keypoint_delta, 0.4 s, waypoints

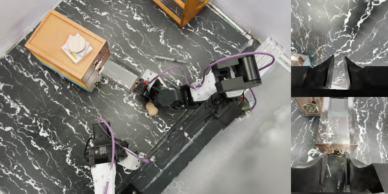R -26 1217 303, -82 30 49, 51 -1 86, 39. L -139 1174 72, 11 98 14, -31 17 -94, 22. Camera 1264, 0 98 20, 100 0 0

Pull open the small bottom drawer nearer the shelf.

R520499487508502515494502489 L500500500502499504499501496
